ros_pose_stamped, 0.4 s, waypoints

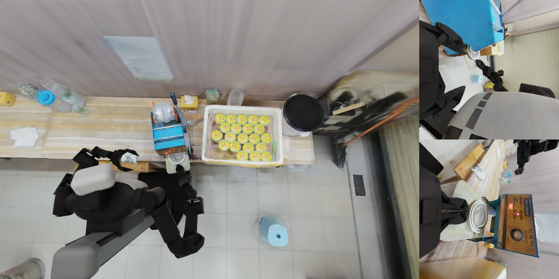R 188 -282 178, 83 43 -35, 45 -89 0, 0. L 205 -30 314, -34 -89 -31, -93 36 0, 92. Camera 90 -529 1456, 22 0 -98, -5 -100 -1
right_pose: {position: {x: 0.1879, y: -0.2824, z: 0.1781}, orientation: {x: -0.798, y: -0.191, z: -0.556, w: 0.135}}
right_gripper: {position: 0.0000}
left_pose: {position: {x: 0.2047, y: -0.0303, z: 0.3143}, orientation: {x: 0.456, y: -0.668, z: 0.333, w: 0.485}}
left_gripper: {position: 0.0922}

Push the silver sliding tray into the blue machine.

right_pose: {position: {x: 0.2160, y: -0.2788, z: 0.1809}, orientation: {x: -0.795, y: -0.192, z: -0.559, w: 0.135}}
right_gripper: {position: 0.0003}
left_pose: {position: {x: 0.2045, y: -0.0303, z: 0.3143}, orientation: {x: 0.455, y: -0.668, z: 0.333, w: 0.486}}
left_gripper: {position: 0.0921}
